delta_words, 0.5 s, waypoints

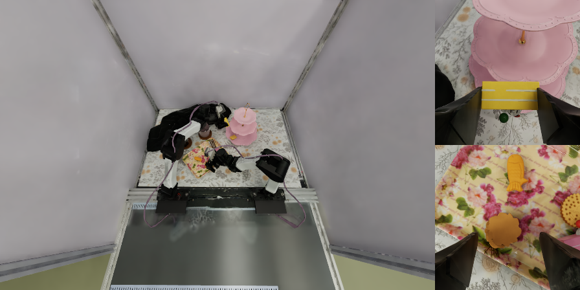R -71 906 376, -79 53 31, 36 1 93, 75. L 46 786 643, 92 28 29, 30 -1 -95, 61. Camera 961, -1 87 49, 100 2 0

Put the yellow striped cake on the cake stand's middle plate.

R left 8 up 6 near 1 tipaway 1 ccw 1 tipleft 1 close 1 L right 7 up 7 near 4 cw 2 tipright 1 close 7
